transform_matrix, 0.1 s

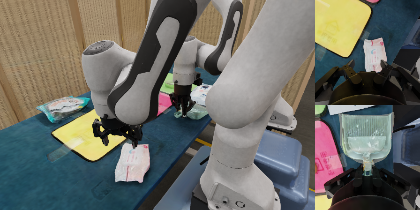R 289 13 35, -1 0 -100, -99 14 1, 23. L 311 369 91, 8 -16 -98, -88 -48 0, 85. Camera -68 691 520, 51 -70 -50, -81 -59 0
right matrix: -0.145 -0.989 -0.006 0.289 -0.989 0.145 -0.001 0.013 0.001 0.006 -1.000 0.035; gripper: 0.023
left matrix: 0.473 -0.877 0.082 0.311 -0.863 -0.480 -0.158 0.369 0.178 0.005 -0.984 0.091; gripper: 0.085

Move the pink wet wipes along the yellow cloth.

right matrix: -0.143 -0.990 0.002 0.293 -0.990 0.143 -0.001 0.019 0.000 -0.002 -1.000 0.035; gripper: 0.000
left matrix: 0.492 -0.867 0.082 0.309 -0.854 -0.499 -0.150 0.369 0.170 0.004 -0.985 0.087
